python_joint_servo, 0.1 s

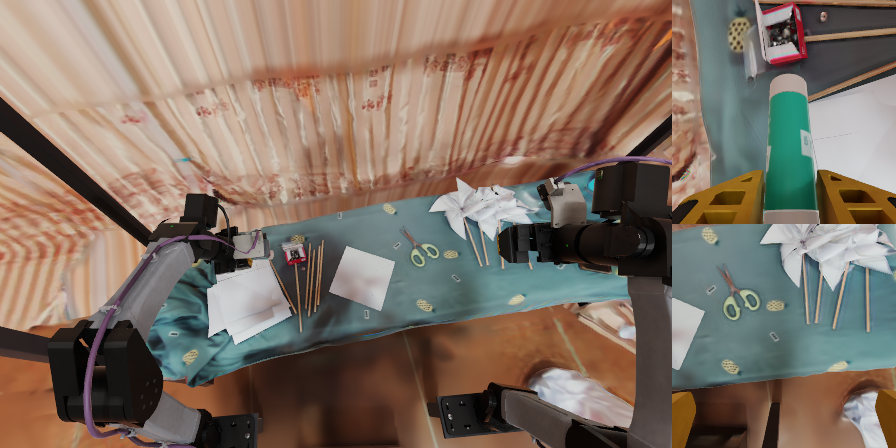R joints -13 77 98 -83 -5 -11, 273 -355 324, 48 -1 -88, -1 -100 1, 93. L joints -5 103 77 -48 19 81, 386 223 117, 25 -35 -90, -97 -6 -24, 23. Camera 46 20 835, 50 -3 -87, -8 -100 -1
right.servo_j([-0.225, 1.339, 1.714, -1.457, -0.093, -0.192])
right.gripper.move(0.093)
left.servo_j([-0.085, 1.792, 1.350, -0.829, 0.331, 1.419])
left.gripper.move(0.023)

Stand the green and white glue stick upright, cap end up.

left.servo_j([-0.173, 1.986, 1.648, -1.074, -0.069, 1.549])
left.gripper.move(0.012)
